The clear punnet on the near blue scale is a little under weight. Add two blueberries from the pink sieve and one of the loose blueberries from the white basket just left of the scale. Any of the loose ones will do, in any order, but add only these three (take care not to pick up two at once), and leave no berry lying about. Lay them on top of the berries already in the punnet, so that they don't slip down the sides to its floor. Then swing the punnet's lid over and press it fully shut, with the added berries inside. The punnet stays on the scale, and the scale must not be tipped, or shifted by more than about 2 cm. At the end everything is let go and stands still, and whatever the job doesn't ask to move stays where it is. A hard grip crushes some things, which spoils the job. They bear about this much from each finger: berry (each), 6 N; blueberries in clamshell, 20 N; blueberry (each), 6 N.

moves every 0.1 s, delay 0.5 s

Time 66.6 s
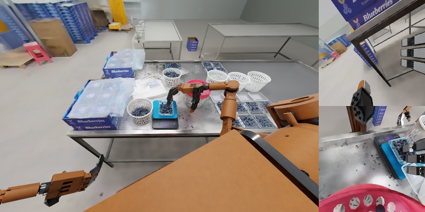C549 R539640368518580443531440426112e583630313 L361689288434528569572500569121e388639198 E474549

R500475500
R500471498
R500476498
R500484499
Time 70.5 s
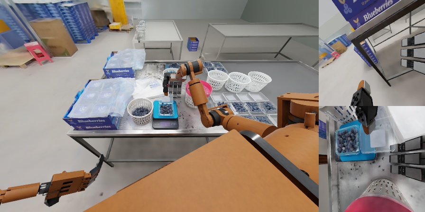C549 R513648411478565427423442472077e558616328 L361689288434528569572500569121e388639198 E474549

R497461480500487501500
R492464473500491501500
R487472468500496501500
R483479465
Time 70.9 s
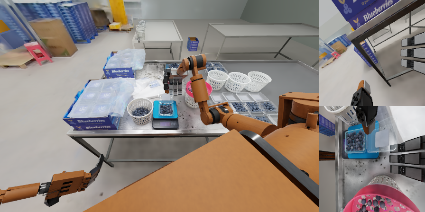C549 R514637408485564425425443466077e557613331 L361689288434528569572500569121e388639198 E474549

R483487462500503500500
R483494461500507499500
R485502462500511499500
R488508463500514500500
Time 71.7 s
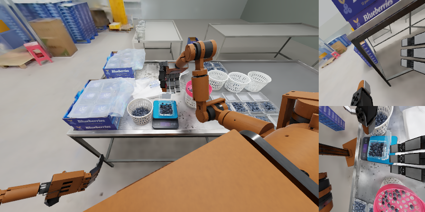C549 R506615384491565424429443459077e549610330 L361689288434528569572500569121e388639198 E474549

R491517481
R497520491
R499518496e514511496
R500515498e514509500
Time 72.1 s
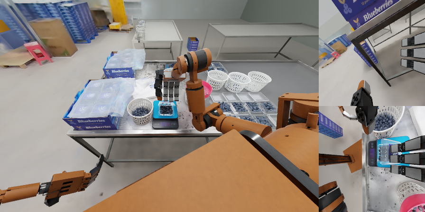C549 R499619368482565426425443468077e545615321 L361689288434528569572500569121e388639198 E474549

R501511499
R500506499
R500502500
hold
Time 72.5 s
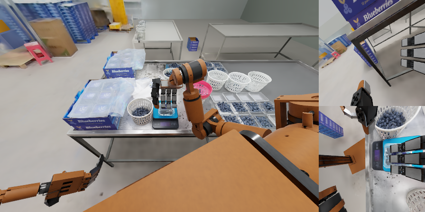C549 R496627360482564425424443469077e545620314 L361689288434528569572500569121e388639198 E474549

hold
hold
hold
R500490500
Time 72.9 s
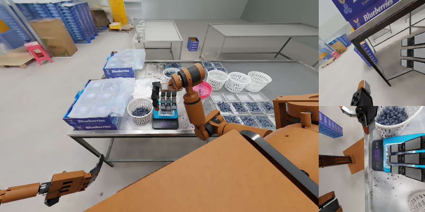C549 R496630359482564426424443468077e548622314 L361689288434528569572500569121e388639198 E474549

R500481500
R500469500501500501516
R500460500500500501516
R499459501500500500519e485471524
R499461501501500500514
R500471500500500500510
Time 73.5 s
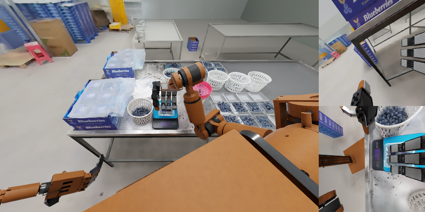C549 R496628359483564425424443469077e547620316 L361689288434528569572500569121e388639198 E474549

R499480500500501501506
R499490500
hold
hold
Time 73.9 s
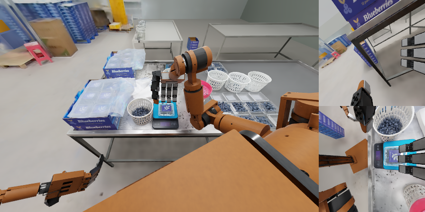C549 R496613360482565426424443468107e541611323 L361689288434528569572500569121e388639198 E474549

hold
hold
hold
hold
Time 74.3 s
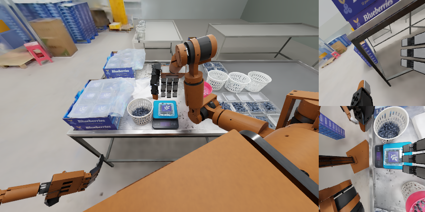C549 R496606360481565426425442468114e539605327 L361689288434528569572500569121e388639198 E474549

hold
hold
hold
hold
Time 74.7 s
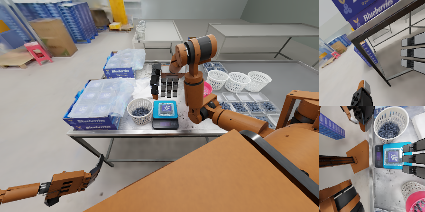C549 R496606360481565426425442468114e539605327 L361689288434528569572500569121e388639198 E474549

hold
hold
hold
hold
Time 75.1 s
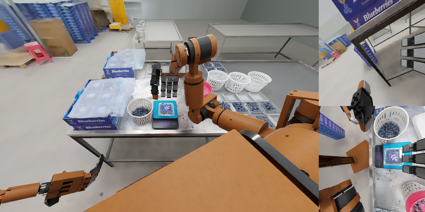C549 R496606360481565426425442468114e539605327 L361689288434528569572500569121e388639198 E474549

done
